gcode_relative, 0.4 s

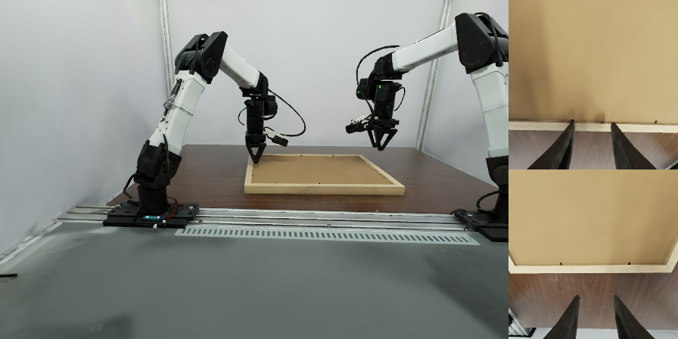R 336 -226 101, 0 0 -100, 100 4 0, 44. L 340 181 48, -5 -1 -100, -99 -11 5, 48. Camera -560 130 303, 95 6 -31, 6 -100 0

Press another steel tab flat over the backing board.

T1 G91 G1 X0.0 Y0.0 Z0.0 A0.0 B0.0 C0.0 S43.6
T2 G91 G1 X0.2 Y-0.2 Z-0.4 A0.0 B0.0 C0.0 S48.9
